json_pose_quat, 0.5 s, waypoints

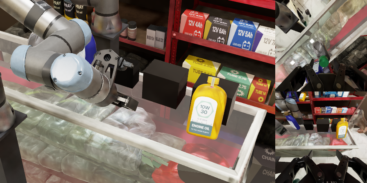R 451 -327 229, 0 67 -74, 100 0 0, 87. L -47 -8 203, -1 -1 -100, -73 68 0, 77. Camera 838 -1043 894, -33 72 -61, 90 44 3
{"right": {"position": [0.451, -0.327, 0.229], "rotation": [0.255, -0.660, -0.660, -0.254], "gripper": 0.087}, "left": {"position": [-0.047, -0.008, 0.203], "rotation": [0.003, 0.399, -0.917, 0.001], "gripper": 0.077}}

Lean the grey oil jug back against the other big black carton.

{"right": {"position": [0.450, -0.327, 0.229]}, "left": {"position": [-0.047, -0.008, 0.202], "rotation": [0.002, 0.399, -0.917, 0.000], "gripper": 0.007}}
